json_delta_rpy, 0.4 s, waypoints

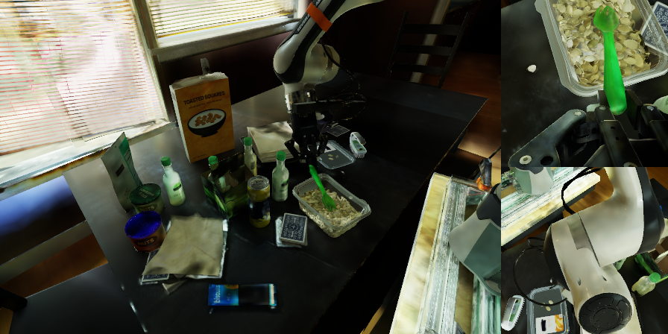R 421 -68 94, -46 40 -80, 63 77 3, 22. Camera 197 499 544, 50 -62 -60, -80 -60 -5

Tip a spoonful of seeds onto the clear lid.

{"arm": {"position": {"x": 2.5, "y": -5.0, "z": -9.9}, "rotation": {"roll": -1.3, "pitch": 0.9, "yaw": 0.2}, "grip": 0.00}}
